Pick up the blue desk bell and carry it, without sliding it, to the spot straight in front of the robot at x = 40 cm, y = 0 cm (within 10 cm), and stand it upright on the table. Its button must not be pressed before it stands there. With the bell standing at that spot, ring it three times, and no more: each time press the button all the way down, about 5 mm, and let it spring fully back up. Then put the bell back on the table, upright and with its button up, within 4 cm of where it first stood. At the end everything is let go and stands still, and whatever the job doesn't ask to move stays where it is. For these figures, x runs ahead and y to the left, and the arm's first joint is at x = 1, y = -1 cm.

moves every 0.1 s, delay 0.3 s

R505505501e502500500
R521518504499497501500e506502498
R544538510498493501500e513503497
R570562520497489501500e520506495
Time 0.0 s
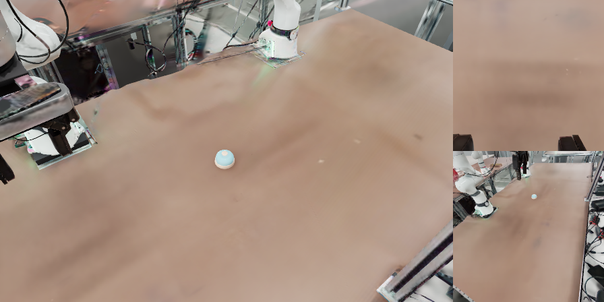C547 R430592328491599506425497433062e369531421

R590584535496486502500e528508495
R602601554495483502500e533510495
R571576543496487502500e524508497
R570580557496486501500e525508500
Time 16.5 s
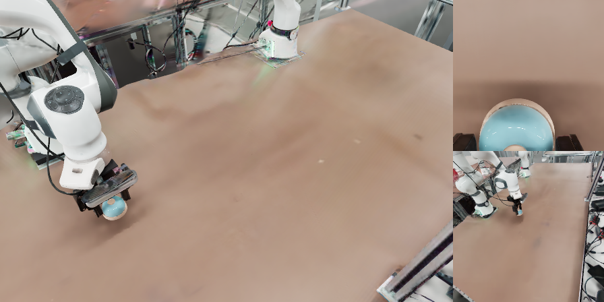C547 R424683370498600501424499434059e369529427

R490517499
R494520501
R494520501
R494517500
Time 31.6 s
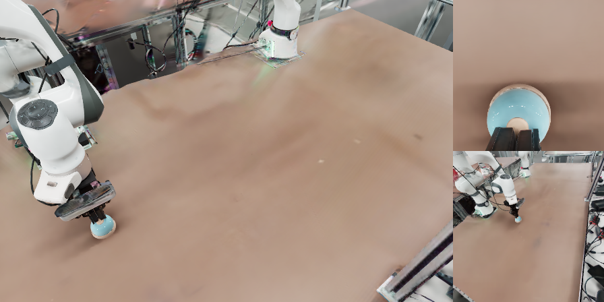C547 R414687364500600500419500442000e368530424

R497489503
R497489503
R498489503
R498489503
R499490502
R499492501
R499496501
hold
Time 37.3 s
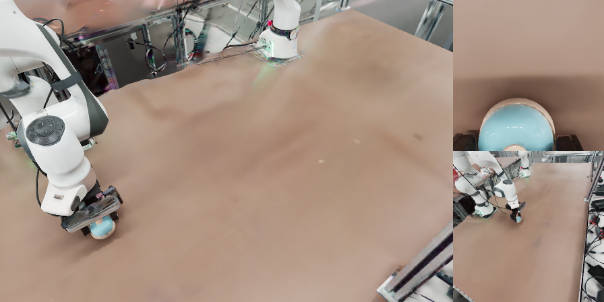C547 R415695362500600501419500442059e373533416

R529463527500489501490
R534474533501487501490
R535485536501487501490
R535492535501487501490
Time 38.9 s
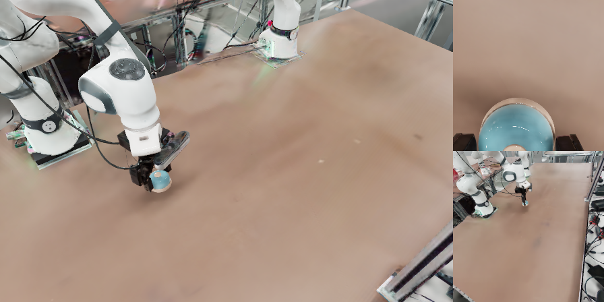C547 R454681392502600500451501413059e376530429

R539504527500490504490
R540504527500490504490
R540504527500491503490
R541504526500491503490
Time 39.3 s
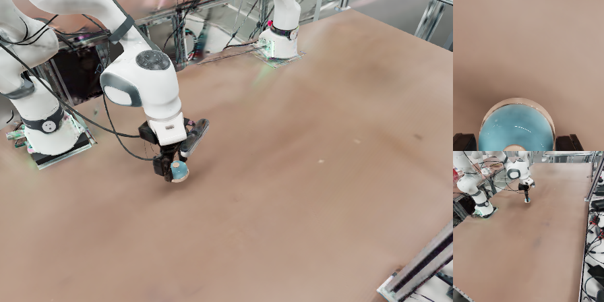C547 R465680401502600501462501408059e381532428

R540505526499492503490
R540505526499492503490
R541505526499492503490
R540509526499492503490
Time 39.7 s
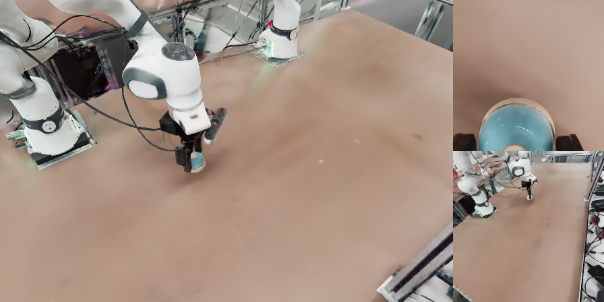C547 R477680410502600501471502404059e388535427

R540514525499493503490
R537517522499494504490
R527516516499496504490
R518521508499498503490
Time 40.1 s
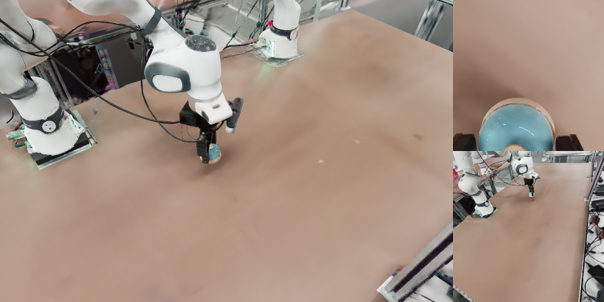C547 R489681419502600501480501402059e394539426

R511523502498499503490
R506524499498499503490
R505523499498499502490
R505520499
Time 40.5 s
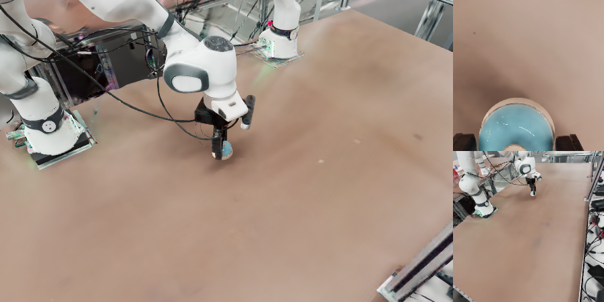C547 R496684425501600502484502401059e401543425

R506516498
R506514498
R506514498
R506514498
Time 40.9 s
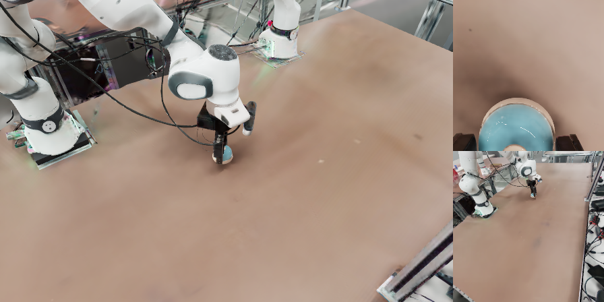C547 R497690425499600502485502401059e405546423

R505515498
R505513497
R505510497
R505507497
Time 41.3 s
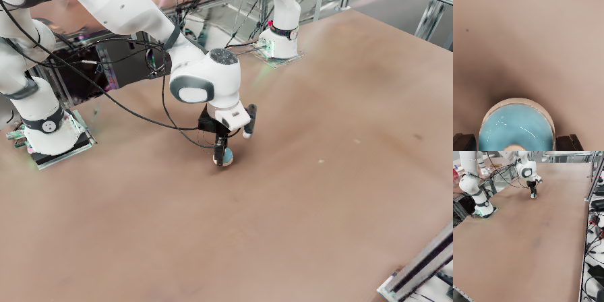C547 R497692426499600502485502401059e406548423

R505505497
R505505498
R504505499
R502504500
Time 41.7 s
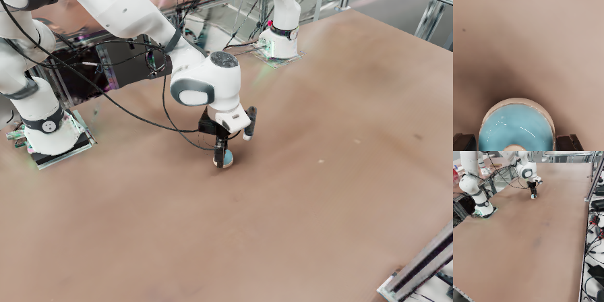C547 R497694426499600502485502401059e407549422

R501503499
hold
hold
hold
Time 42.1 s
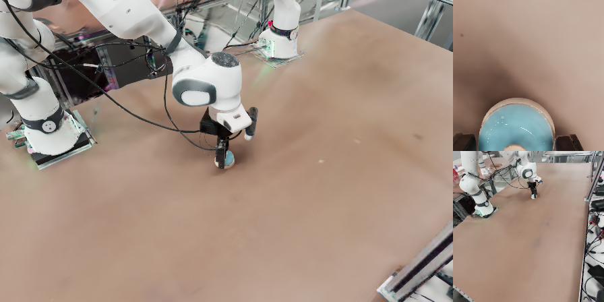C547 R498695425499600500485500401059e408549423

hold
hold
R499500500500500500514
hold
R499494500
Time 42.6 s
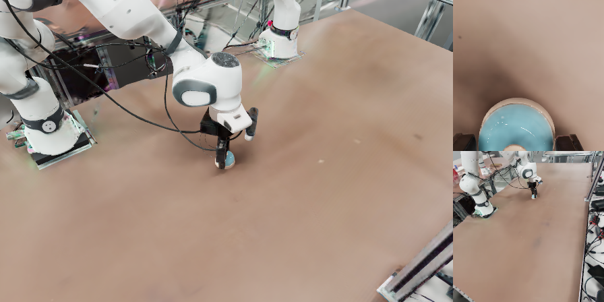C547 R498695425499600500485500401059e409550423

R499487501
R499469501
R499452501
R496432501
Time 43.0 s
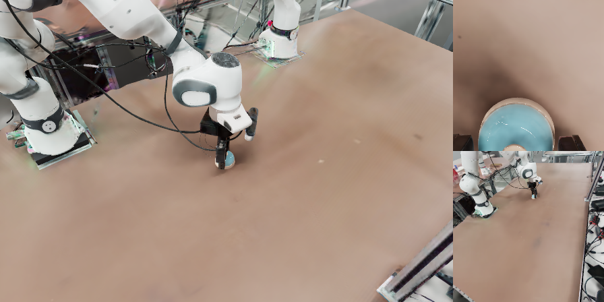C547 R498695425499600500485500401062e408549423

R491418502
R488425502
R486437503501498503500
R485461503502498503500
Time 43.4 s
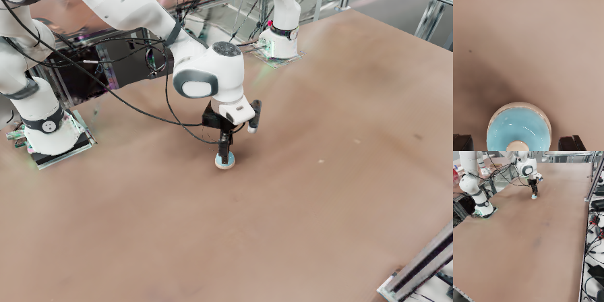C547 R501688424501600499484500401062e406547424

R486480504502498503500
R486492504503497503500
R486497505503497504500
R487497505503497503500
